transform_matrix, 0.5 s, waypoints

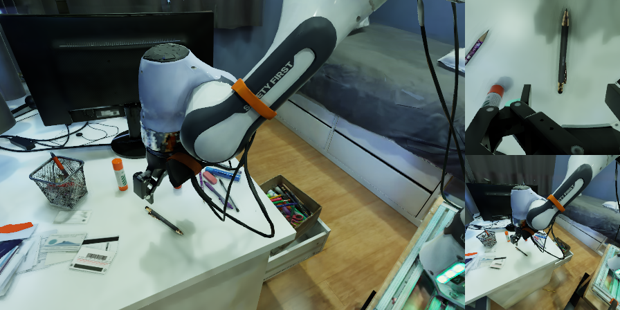R 550 397 114, 18 2 -98, -19 98 -1, 79. Camera 111 608 579, 57 -56 -60, -67 -74 6
matrix: -0.966 -0.191 0.176 0.550 -0.190 0.982 0.023 0.397 -0.177 -0.012 -0.984 0.114; gripper: 0.079

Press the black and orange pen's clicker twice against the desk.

matrix: -0.972 -0.192 0.132 0.539 -0.191 0.981 0.024 0.395 -0.134 -0.002 -0.991 0.111; gripper: 0.088
